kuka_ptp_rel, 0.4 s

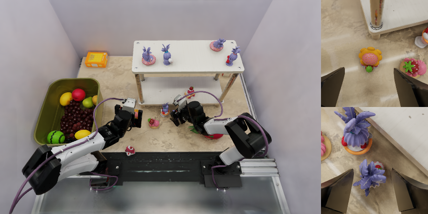R joints 32 88 25 32 -12 -8, 290 -86 45, 59 62 -52, 73 -69 1, 68. L joints -44 58 21 6 -26 -15, 257 150 104, 86 -21 -47, -24 -97 0, 84. Camera -167 9 954, 49 -1 -87, -1 -100 1

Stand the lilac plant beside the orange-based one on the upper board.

R: PTP_REL {A1 -0.05, A2 0.26, A3 0.05, A4 0.15, A5 -0.09, A6 -0.01}
R: GRIP(68.6)
